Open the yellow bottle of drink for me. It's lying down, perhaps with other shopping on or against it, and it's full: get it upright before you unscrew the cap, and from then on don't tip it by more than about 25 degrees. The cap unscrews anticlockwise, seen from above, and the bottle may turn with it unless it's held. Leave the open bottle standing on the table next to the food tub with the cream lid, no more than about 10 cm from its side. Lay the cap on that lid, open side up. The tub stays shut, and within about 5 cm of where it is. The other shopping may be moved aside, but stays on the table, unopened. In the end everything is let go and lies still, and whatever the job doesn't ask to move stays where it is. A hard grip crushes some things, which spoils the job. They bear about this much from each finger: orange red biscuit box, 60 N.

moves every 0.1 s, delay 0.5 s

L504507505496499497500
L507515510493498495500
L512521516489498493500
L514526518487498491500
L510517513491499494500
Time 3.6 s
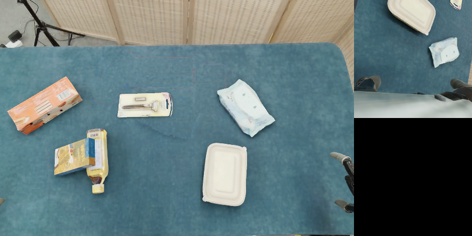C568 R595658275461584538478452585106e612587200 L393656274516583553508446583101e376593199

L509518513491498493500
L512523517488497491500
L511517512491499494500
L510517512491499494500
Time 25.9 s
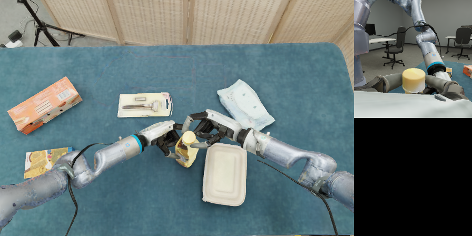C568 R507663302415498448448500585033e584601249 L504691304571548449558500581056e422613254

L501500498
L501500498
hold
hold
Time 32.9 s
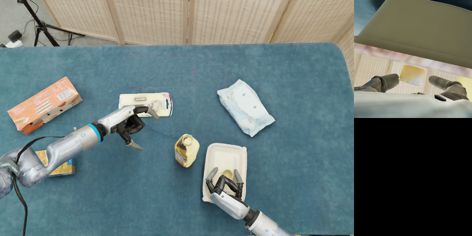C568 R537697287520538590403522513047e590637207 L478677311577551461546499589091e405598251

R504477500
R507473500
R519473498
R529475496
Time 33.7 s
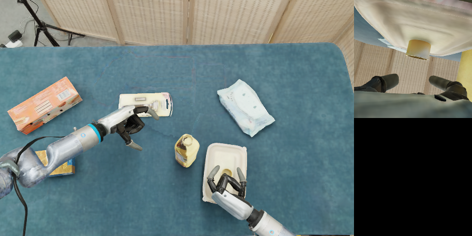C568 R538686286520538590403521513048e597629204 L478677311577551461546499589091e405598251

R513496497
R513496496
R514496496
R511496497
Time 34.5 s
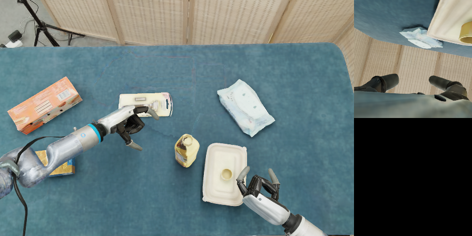C568 R556676284521538590403522514048e605617201 L478677311577551461546499589091e405598251

R507498498
R505499498
R503500499
hold
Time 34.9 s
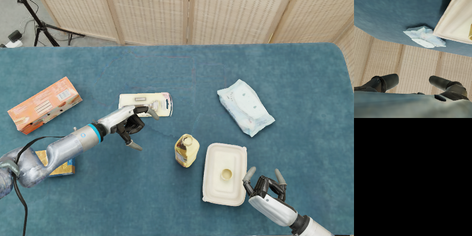C568 R560675283521537590403522514048e606616200 L478677311577551461546499589091e405598251

hold
hold
hold
hold
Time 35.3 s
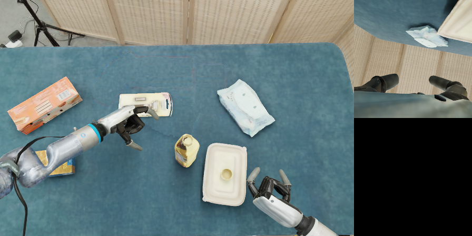C568 R562674283521537590403522514048e607615200 L478677311577551461546499589091e405598251

hold
hold
hold
hold
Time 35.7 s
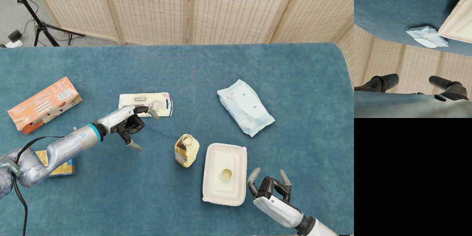C568 R562674282521538590403522514048e607615200 L478677311577551461546499589091e405598251

hold
hold
hold
hold
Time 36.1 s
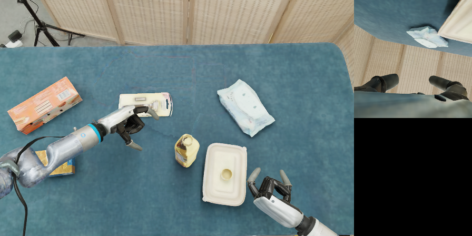C568 R562674282521538590403522514048e607615200 L478677311577551461546499589091e405598251

hold
hold
hold
hold
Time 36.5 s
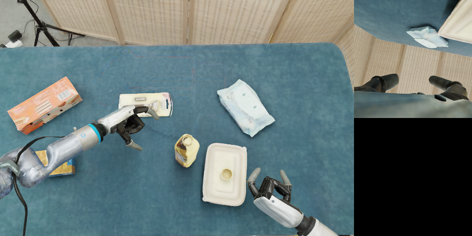C568 R562674282521538590403522514048e607615200 L478677311577551461546499589091e405598251

done
